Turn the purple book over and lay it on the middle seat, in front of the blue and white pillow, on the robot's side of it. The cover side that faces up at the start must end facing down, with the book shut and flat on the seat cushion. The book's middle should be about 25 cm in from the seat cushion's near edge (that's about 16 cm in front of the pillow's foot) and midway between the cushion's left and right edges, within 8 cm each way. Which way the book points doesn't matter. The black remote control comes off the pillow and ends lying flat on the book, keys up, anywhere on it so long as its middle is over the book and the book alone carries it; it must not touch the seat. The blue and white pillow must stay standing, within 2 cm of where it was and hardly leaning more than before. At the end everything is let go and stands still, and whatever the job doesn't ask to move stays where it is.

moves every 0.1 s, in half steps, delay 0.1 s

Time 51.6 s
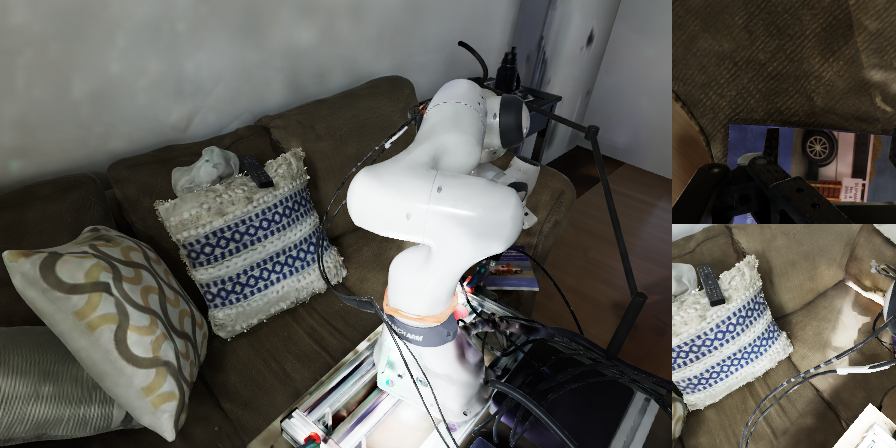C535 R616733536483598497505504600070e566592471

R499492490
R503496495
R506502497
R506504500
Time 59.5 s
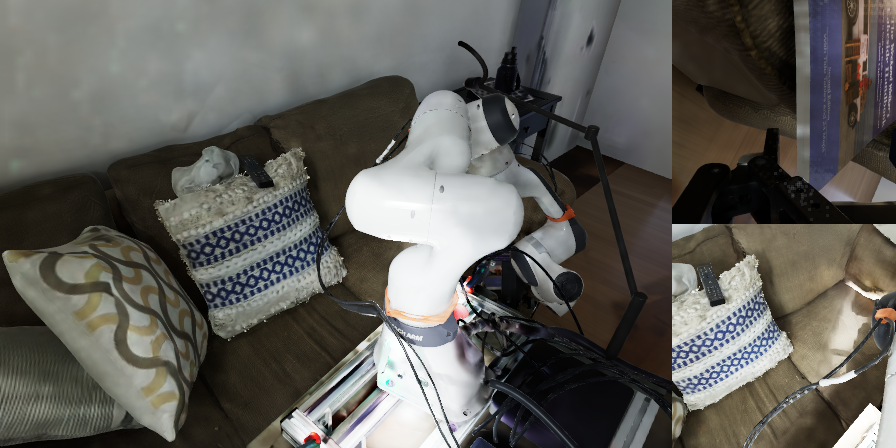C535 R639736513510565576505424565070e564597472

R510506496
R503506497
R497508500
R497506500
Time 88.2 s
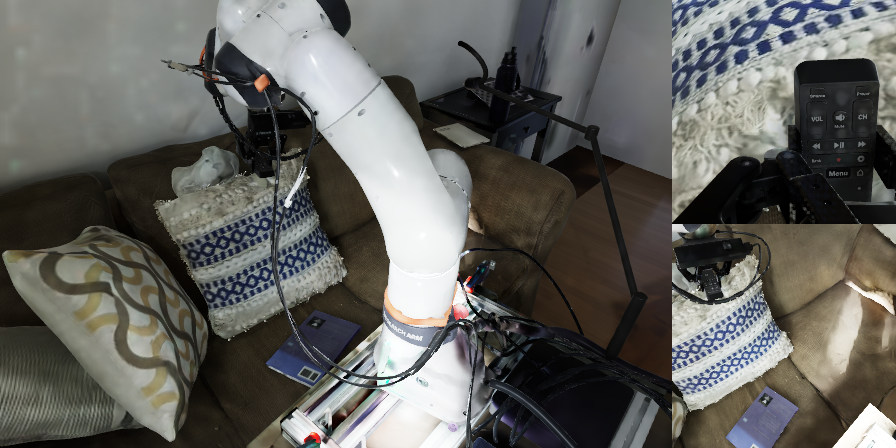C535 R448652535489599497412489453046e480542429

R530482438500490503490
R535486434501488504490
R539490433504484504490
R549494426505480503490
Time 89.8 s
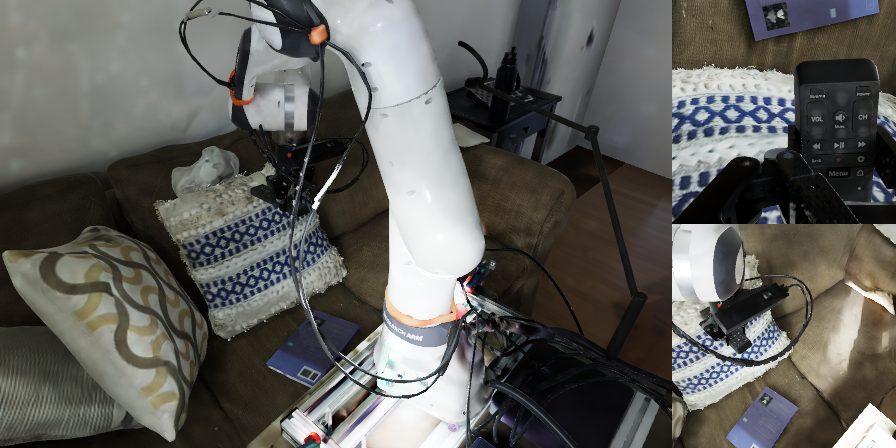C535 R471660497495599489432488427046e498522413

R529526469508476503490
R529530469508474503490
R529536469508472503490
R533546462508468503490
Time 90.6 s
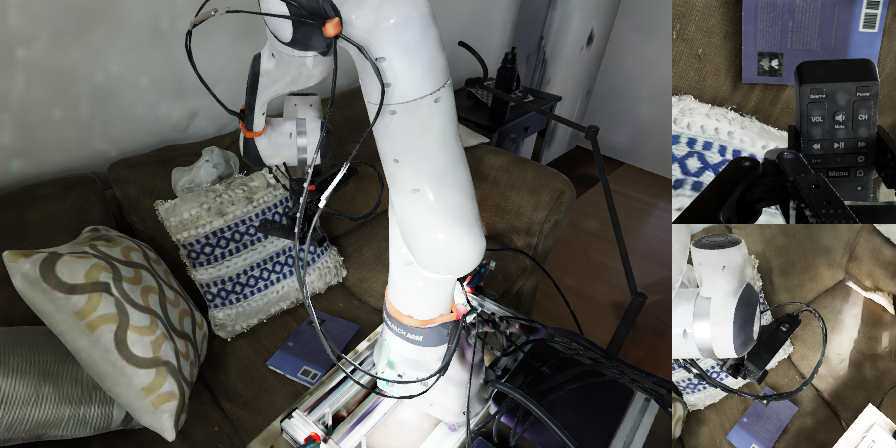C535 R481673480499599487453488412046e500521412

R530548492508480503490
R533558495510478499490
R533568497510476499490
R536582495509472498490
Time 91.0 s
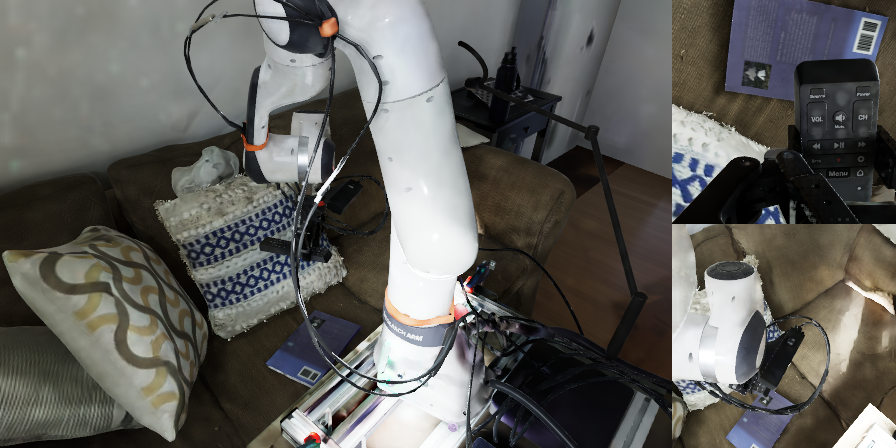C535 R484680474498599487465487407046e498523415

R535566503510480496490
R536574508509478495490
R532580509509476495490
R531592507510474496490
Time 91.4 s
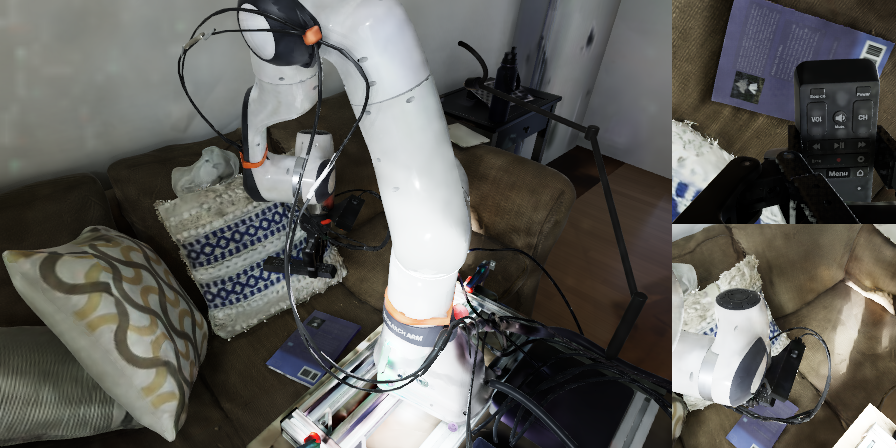C535 R487690469499599487476487404046e491528418

R526574514509480495490
R527582516509480495490
R526590517509478495490
R525602515507476496490
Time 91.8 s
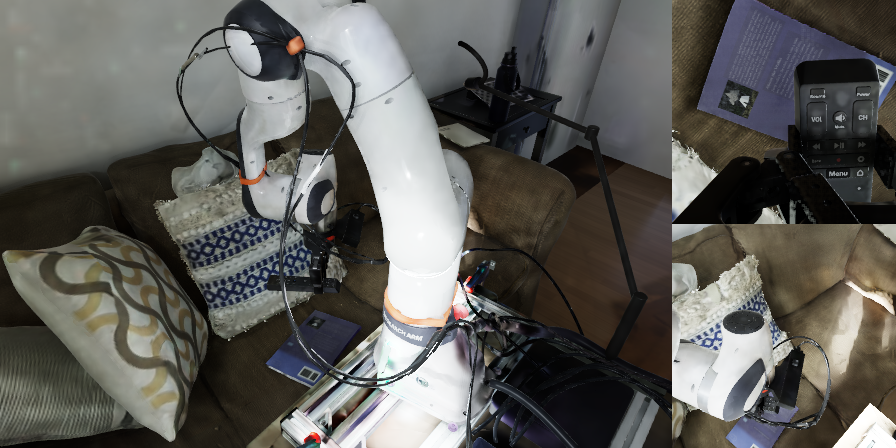C535 R489699466501599488487488402046e485534423

R525584518506482495490
R529590517507482493490e463584566
R527596516507480493490e465592569
R528606510509476495490
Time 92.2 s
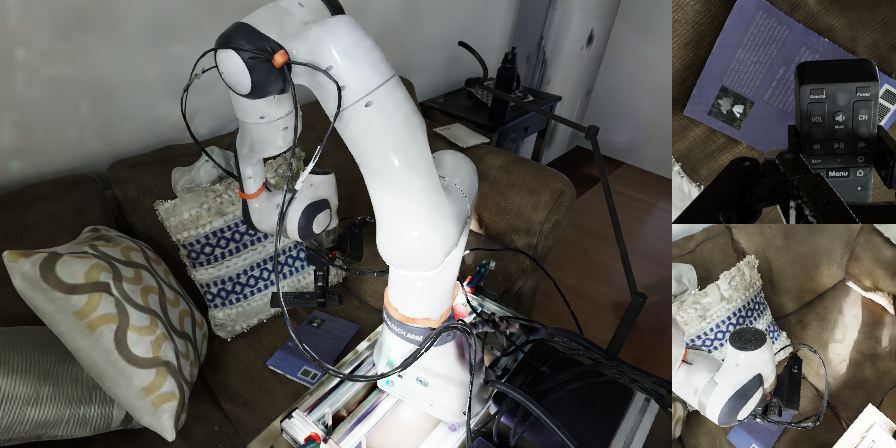C535 R491710465502599488497488401046e479543430

R526586511506482495490
R529592509506484495490
R529598509506484492490
R529602506507482493490
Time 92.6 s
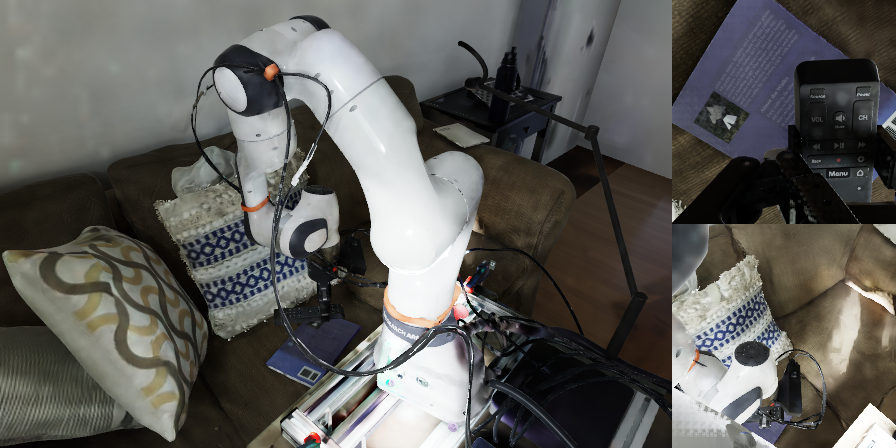C535 R492720464503599488506488401046e476552436

R529604506506486492490
R529600506506490492490e454610509
R528586507506494492490e459598499
R525574507505496493490
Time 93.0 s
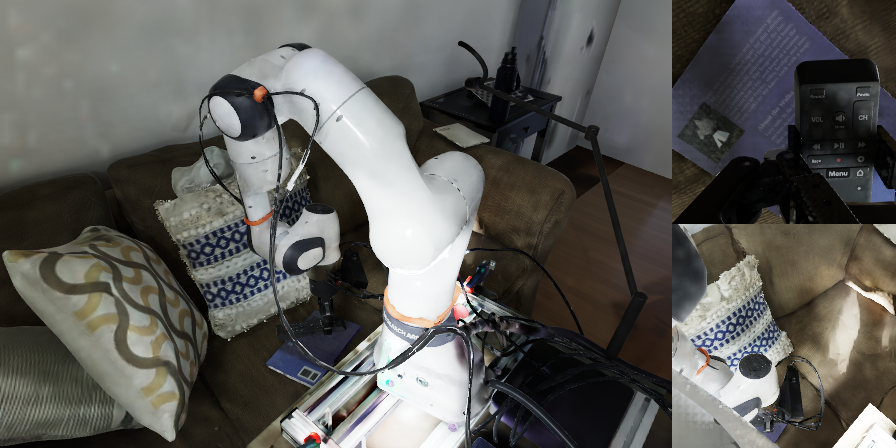C535 R493732463504599489513489402046e471565439

R521562508505496493490
R518552508504498496490e467564478
R518544508504498496490e469558474
R521540508504498496490
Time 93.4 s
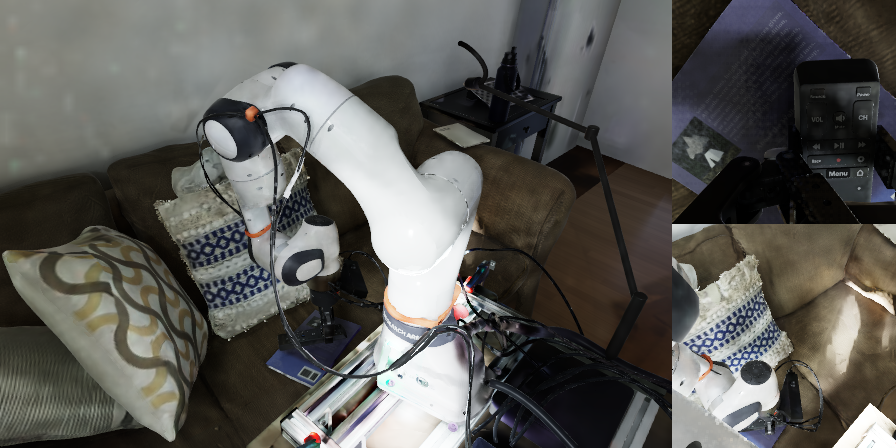C535 R494739463505599489514489402046e468572439

R521534508506498495490
R521534505504500496490
R522534507504502496490e476548476
R522534507504502496490e476546473
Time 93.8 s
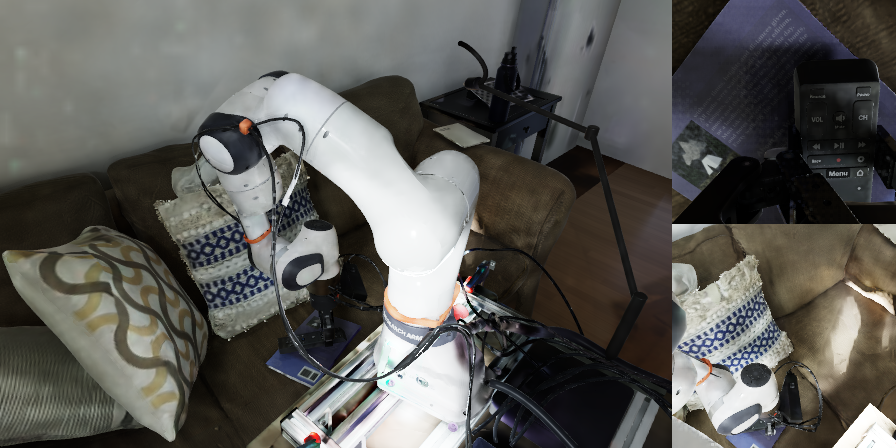C535 R494742463505599490515489402046e465576436

R524528508506500495490
R521524505506500495490
R521520505506502495490
R521518505504502496490
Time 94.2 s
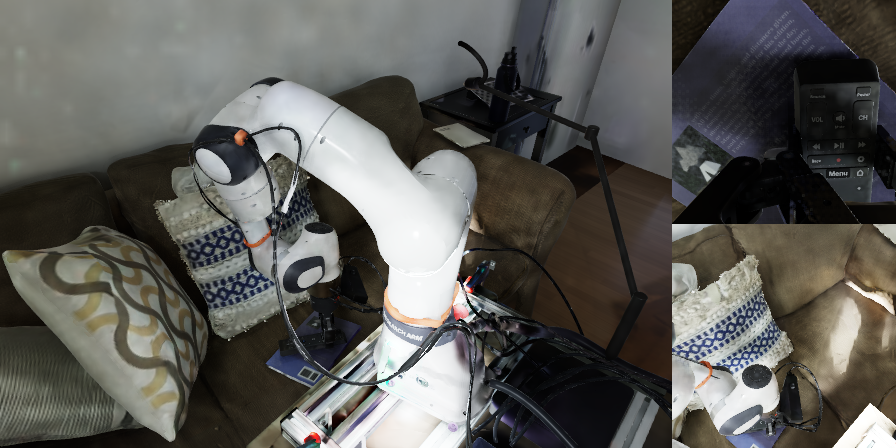C535 R494744463506599490516489402046e463579434

R521516508504504496490
R521514508504504496490
R519514507
R514512504
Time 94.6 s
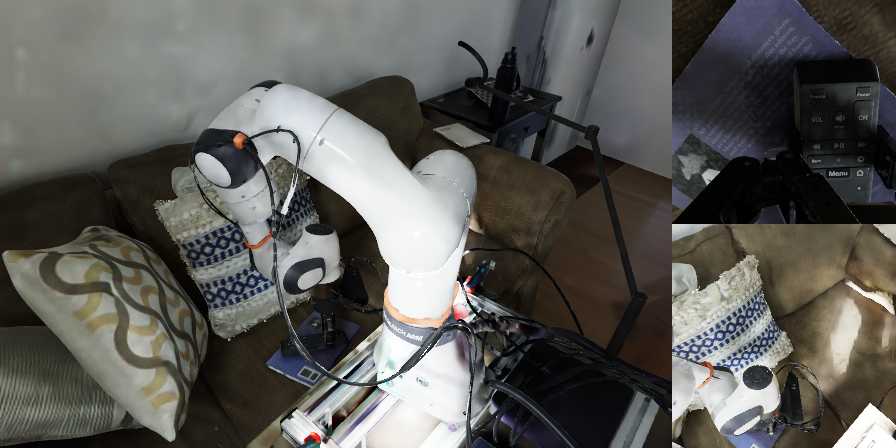C535 R495745464506599491514490402046e463580433

R507506502
R506502500
R504502502
R504502502
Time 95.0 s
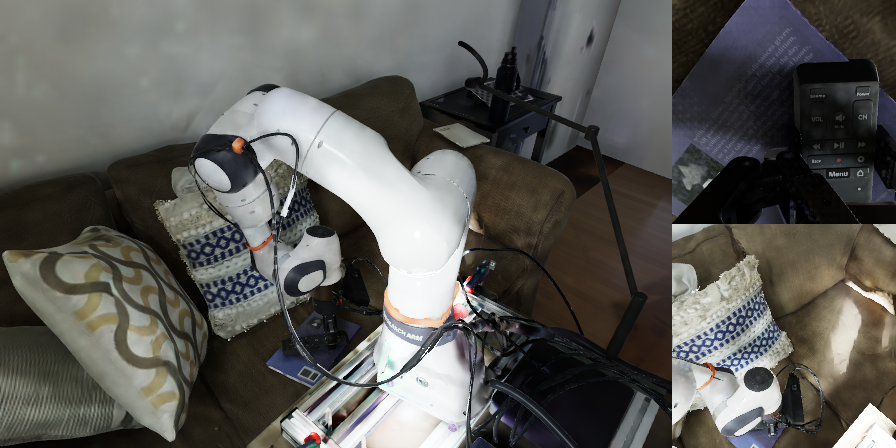C535 R496746464507599492514491401046e462581433

R506502500
R504502502
R504500502
R503500500
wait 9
R503500500500500500523
R503500500500500500523
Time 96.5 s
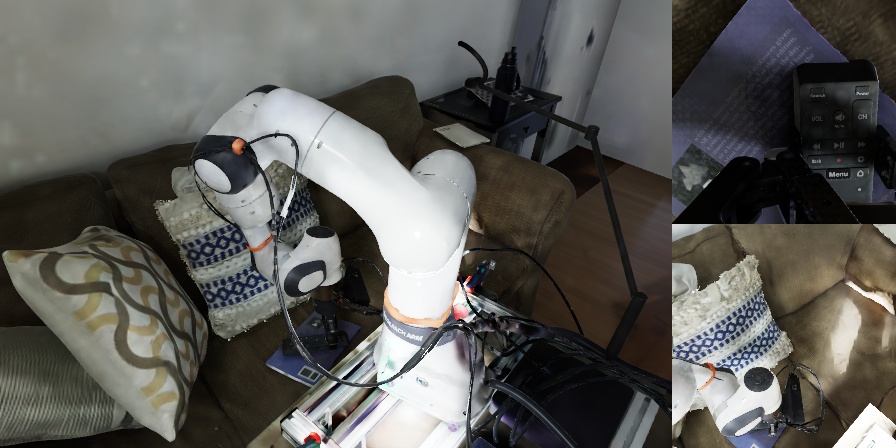C535 R496746464507599492515491402046e462582433

R501500499500500500523
R499498499499500501516
R492498500500500503508
R487496501
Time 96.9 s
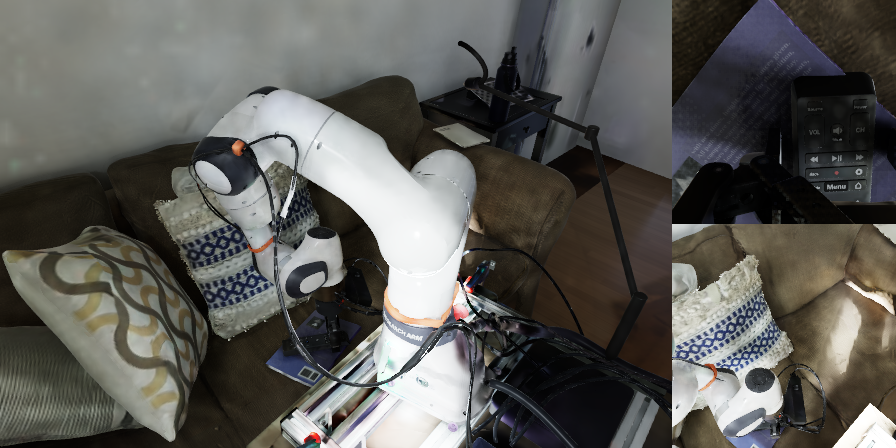C535 R498746464508599492515491402069e462582433

R487496501
R489496499
R490496498
R493496498
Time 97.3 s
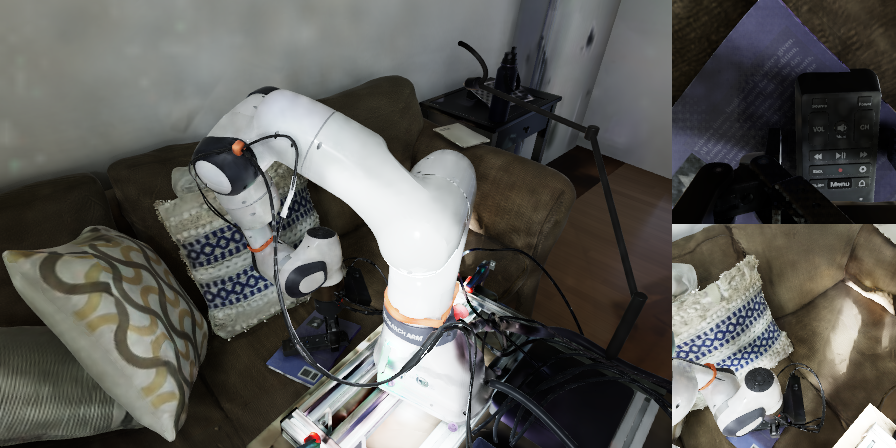C535 R497746464508599492515491402069e462582433

R495496497
R495496497
R496486496
R497476497
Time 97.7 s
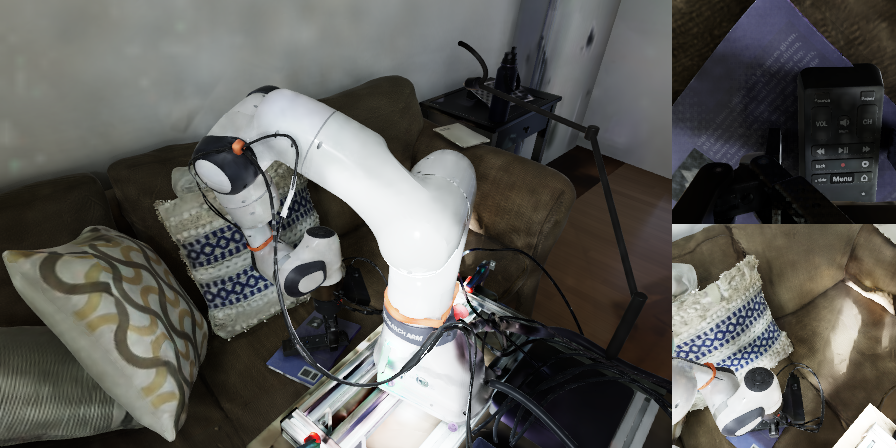C535 R497746465507599492515491402069e462581433

R499446499
R499420501e507424478
R495384507e519386470
R492356510
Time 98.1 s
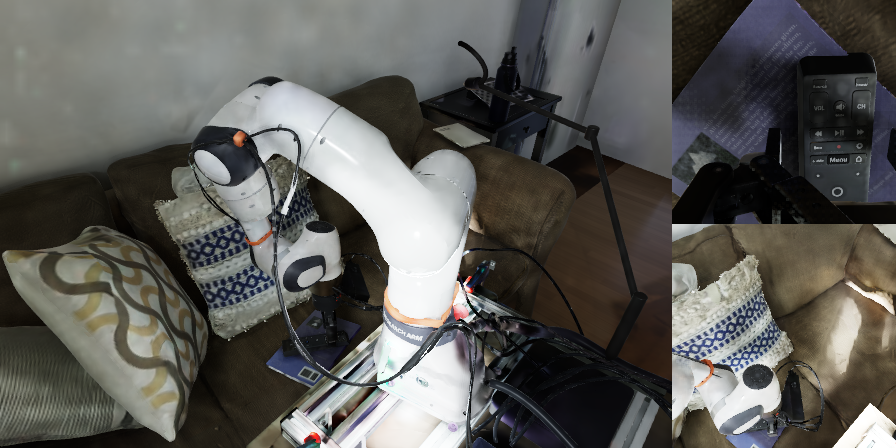C535 R496741465506600493515492402069e463576432

R484342506
R480338505
R486380494
R495424486
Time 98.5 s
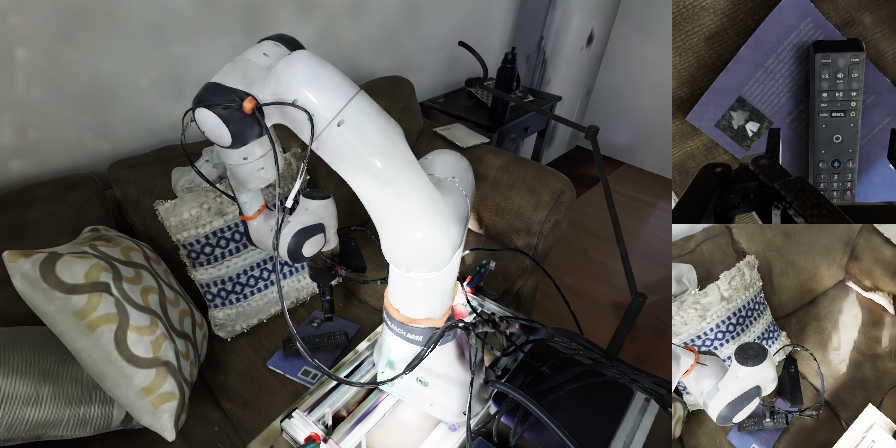C535 R493722470506600493516492402069e468559429

R505462479
R514486482499502493500
R516496488498502491500
R512498492499502493500
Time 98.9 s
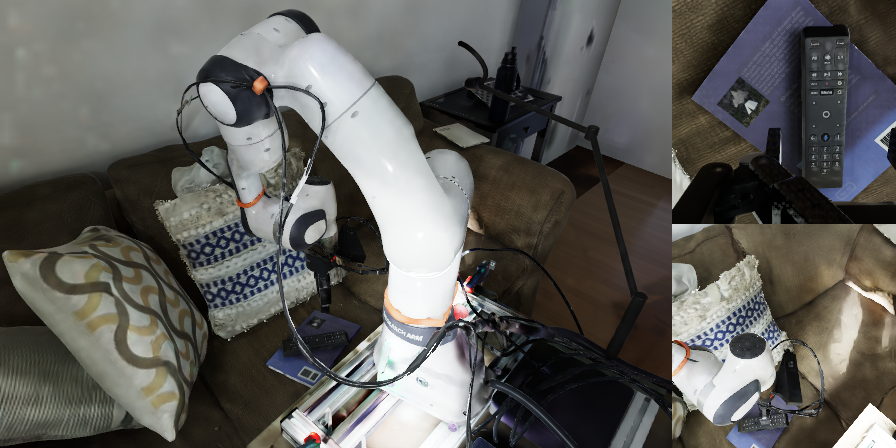C535 R491715469504600492516492402069e472550426

R507498496500502494500
hold
hold
hold
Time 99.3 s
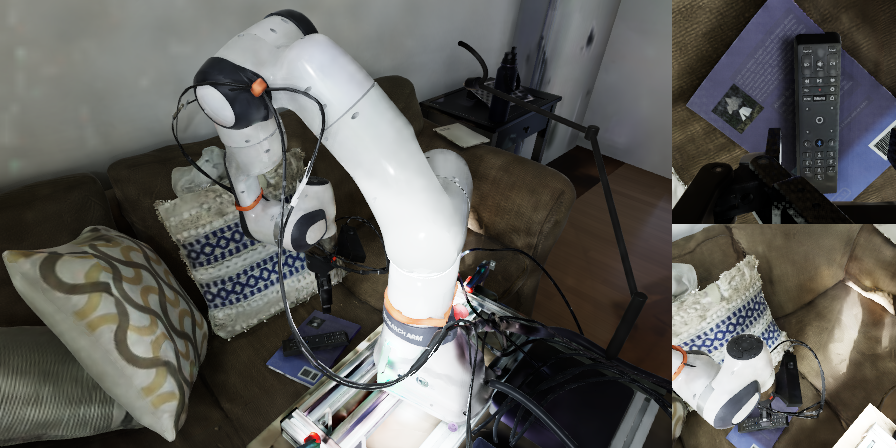C535 R492714468506599492515491402069e471550425

R503502503
R503502503
hold
hold
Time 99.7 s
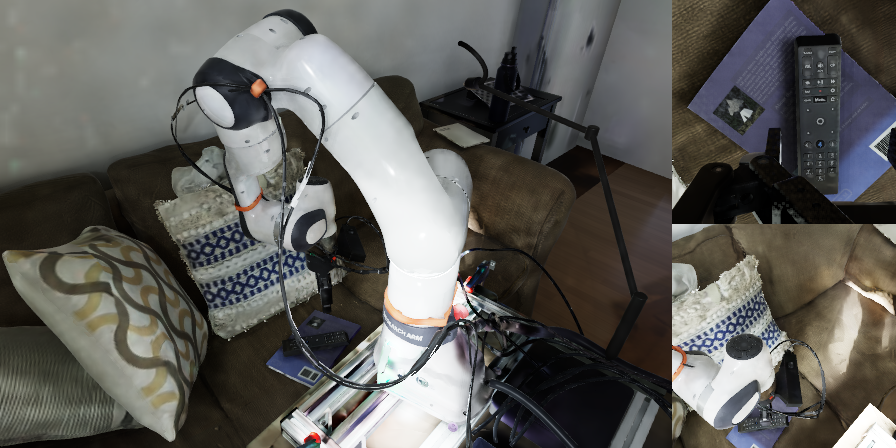C535 R493714468507599492514491401069e471550424

hold
hold
hold
hold
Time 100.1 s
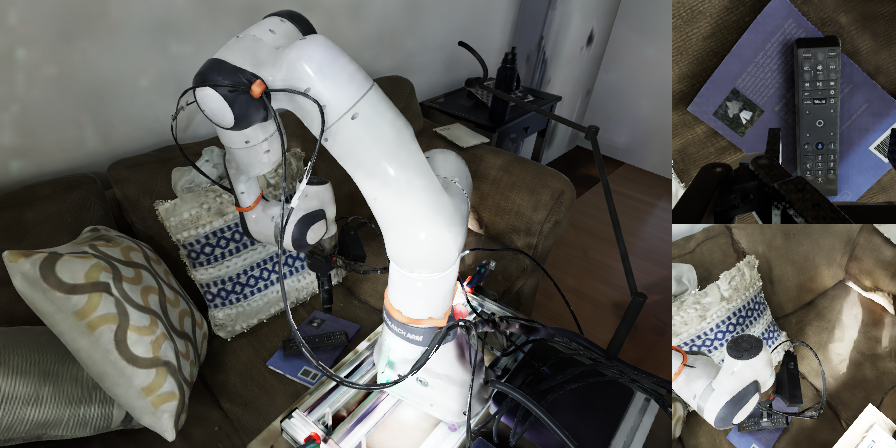C535 R493714468507599492514491401069e471550424

hold
hold
hold
hold
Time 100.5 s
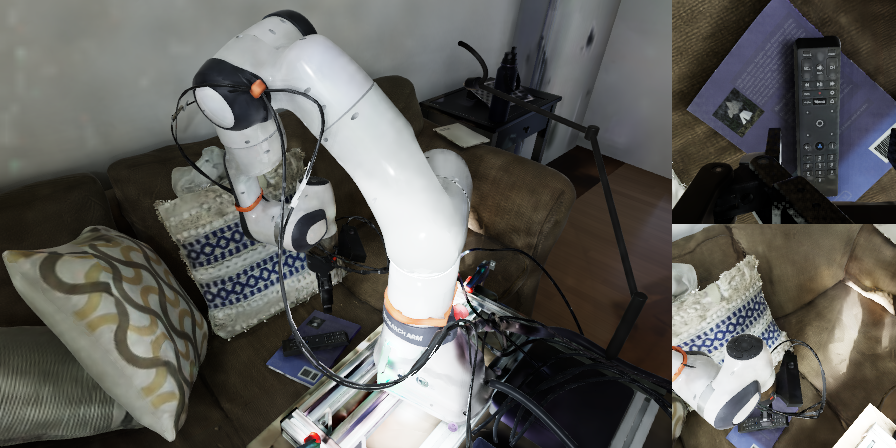C535 R493714468507599492514491401069e471550424

hold
hold
hold
hold
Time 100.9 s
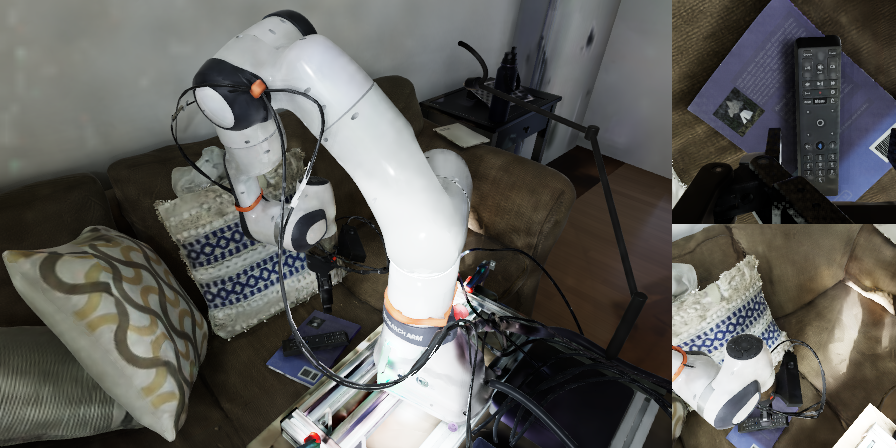C535 R493714468507599492514491401069e471550424

hold
hold
hold
hold
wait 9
done
